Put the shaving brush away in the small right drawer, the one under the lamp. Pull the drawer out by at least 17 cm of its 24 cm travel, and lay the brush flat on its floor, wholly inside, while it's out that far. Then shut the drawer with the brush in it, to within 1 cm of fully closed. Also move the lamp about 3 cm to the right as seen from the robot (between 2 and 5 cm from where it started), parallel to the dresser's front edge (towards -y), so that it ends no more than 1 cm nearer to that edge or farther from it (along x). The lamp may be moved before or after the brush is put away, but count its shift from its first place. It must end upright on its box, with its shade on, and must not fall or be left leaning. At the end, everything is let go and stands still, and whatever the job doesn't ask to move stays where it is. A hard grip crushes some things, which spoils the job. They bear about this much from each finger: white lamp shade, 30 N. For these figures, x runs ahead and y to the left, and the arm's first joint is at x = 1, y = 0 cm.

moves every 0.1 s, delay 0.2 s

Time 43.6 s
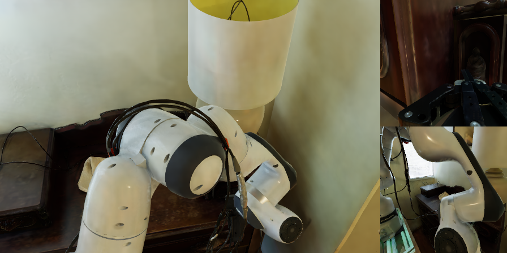C543 R543745422478565573490424564000e491608351

R506503510
R503502504
R500500504
R499498503
R498497503
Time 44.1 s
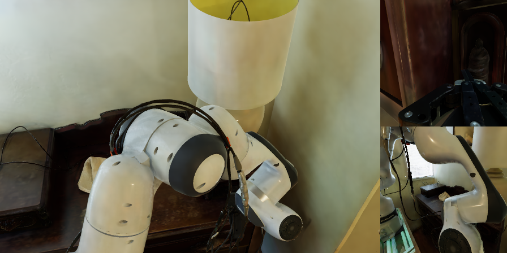C543 R545747425480565574491424564000e492609353

R498496503
R498496503
R497491489
R496485476
R485476465494497498500
R474468455488495495500
R459459451480493493500
R446452453475492491500
R438450455473491490500
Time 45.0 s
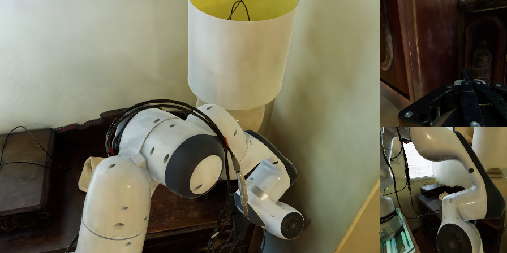C543 R545745419481570568487429569000e489606349

R437453457473491490500
R451465462482494492500
R456472465483495493500
R467483468487496495500
R465483470483495494500
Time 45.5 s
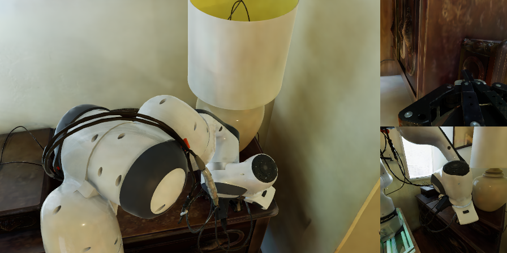C543 R529730412485590540472457586000e474593331

R471487475487496495500
R465484481485496492500
R460481484483496490500
R451478498485499483500
R446475511490501477500
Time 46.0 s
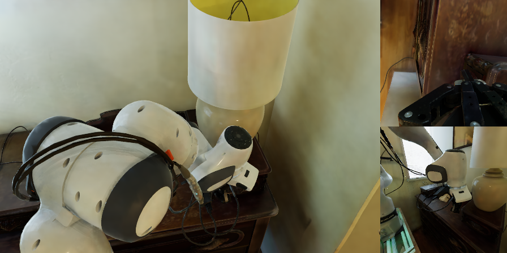C543 R519723410492597523465476590000e468590321

R448478526493503473500
R454481537496504471500
R469486547496505470500
R483490554496506469500
R503499555498508469500
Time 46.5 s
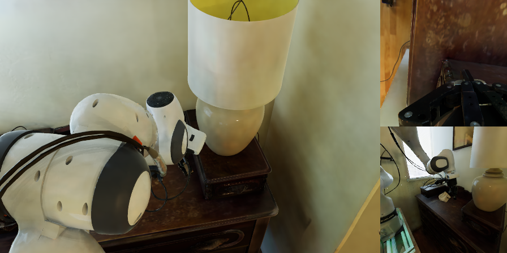C543 R498715424518597515461493592000e461589319

R517506556501508469500
R532514553504509469500
R541517551506509469500
R546518549508509469500
R549517548508508468500
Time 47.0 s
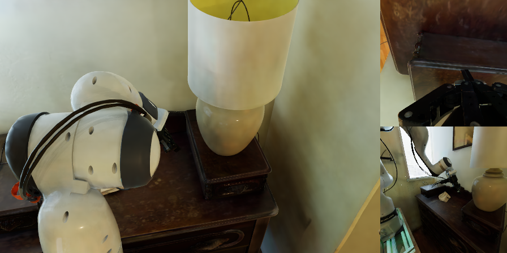C543 R491711446553584515467503594000e462593336

R544513538506507473500
R537509529505505478500
R529502516502503484500
R524496506500502488500
R520492499499501491500
